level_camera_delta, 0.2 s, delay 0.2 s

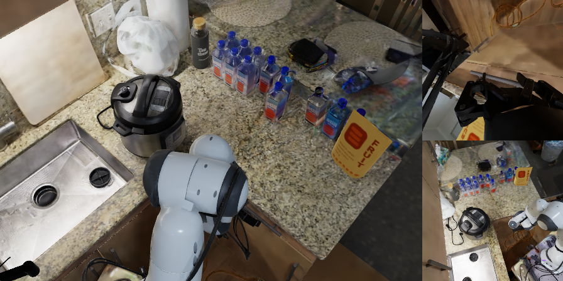R 132 1358 591, 63 78 -3, -50 43 75, 87. Camera 1422, -1 83 56, 100 1 0

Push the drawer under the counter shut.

R477447477501500501501
